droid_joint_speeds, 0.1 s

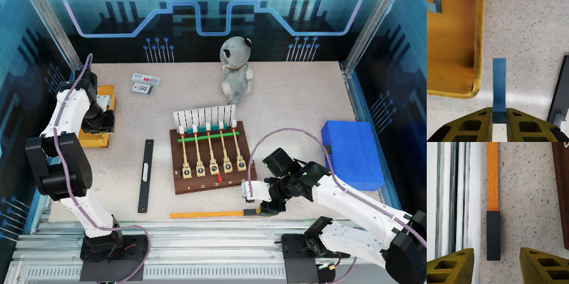R joints 40 58 35 -49 -20 -48, 113 -135 84, -2 43 -90, 100 3 0, 35. L joints 9 102 83 -64 1 3, 350 359 125, 12 1 -99, 10 -100 0, 9. Camera -173 7 956, 50 0 -87, -1 -100 0

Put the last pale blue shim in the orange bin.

[0.02, 0.02, 0.01, 0.02, 0.00, 0.03, 0.64, 0.23, 0.40, 0.52, -0.14, 0.02, 0.26, 1.00]
